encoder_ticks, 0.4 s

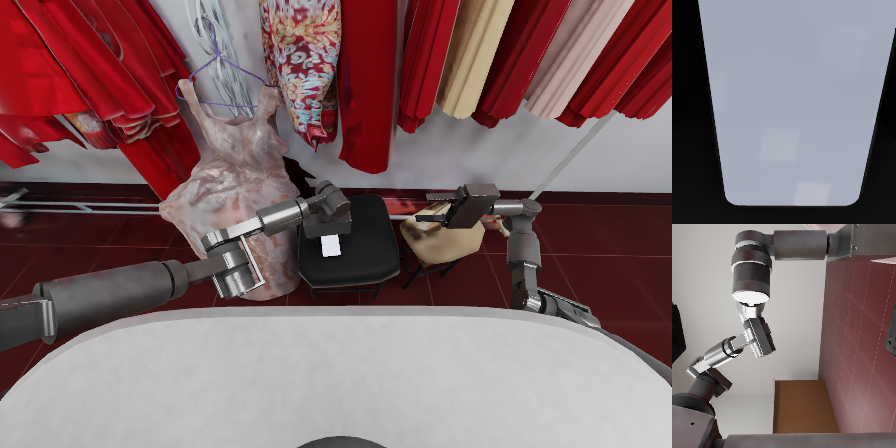R joints 129 -74 -69 -44 86 116 -5, 489 -267 278, 0 100 -1, 0 -1 -100, 94. L joints -128 -114 150 -41 -22 80 -63, 519 32 15, 0 -1 -100, 12 -99 1, 94. Torso joints 16. Base. Camera 65 2 827, 56 0 -83, 0 -100 0
3519,1202,1262,1545,3023,3367,1996,94,596,756,3751,1581,1794,2960,1327,94,16,0,0,2048

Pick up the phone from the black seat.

3519,1202,1262,1545,3023,3367,1996,94,596,755,3751,1587,1795,2955,1329,94,16,0,0,2048
